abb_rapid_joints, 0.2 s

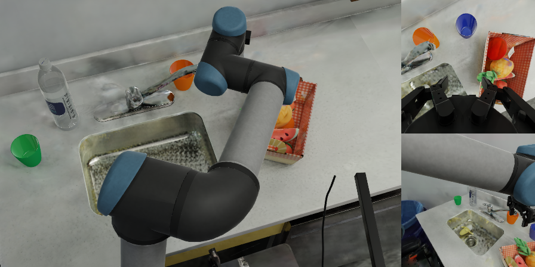R joints -215 -73 90 -113 -90 -8, 588 -251 192, 9 -5 -99, -45 -89 1, 76. Camera -198 55 1356, 49 -14 -86, -28 -96 0
MoveAbsJ [-215.3,-72.6,90.3,-113.5,-89.7,-8.4], vmax, fine, tool0;
g_MoveTo 75.6;

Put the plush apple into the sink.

MoveAbsJ [-220.7,-68.2,85.4,-114.5,-89.3,-8.3], vmax, fine, tool0;
